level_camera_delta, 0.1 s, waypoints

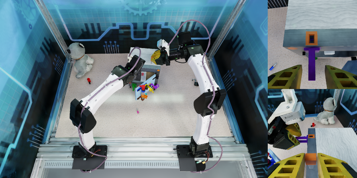R 98 654 584, -92 37 12, 13 0 99, 14. L -13 736 549, 8 74 66, 99 1 -13, 32. Camera 984, -1 86 51, 100 1 0

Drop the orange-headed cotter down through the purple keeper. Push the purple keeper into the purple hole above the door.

R499500499499501499486 L496479482500499499501
